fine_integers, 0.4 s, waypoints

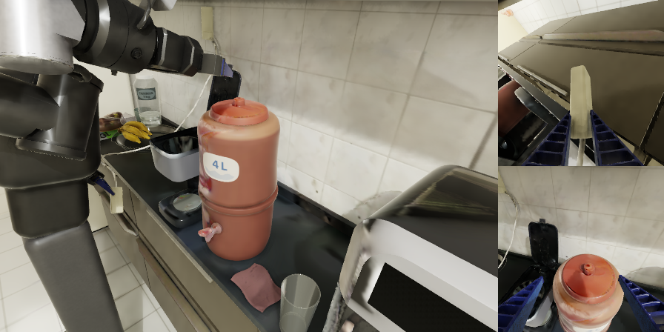R 240 -311 490, 92 27 -28, 29 -96 3, 103. L 136 175 -19, 31 -71 -63, 31 70 -64, 26. Camera -68 -761 589, 60 63 -49, 74 -68 4
24035,-31057,48999,-23688,-3844,-17845,10340,13629,17503,-1900,2395,25063,-10475,2565

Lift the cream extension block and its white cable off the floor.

24035,-31056,48999,-23688,-3844,-17845,10340,16512,15719,4445,3931,24414,-12590,0
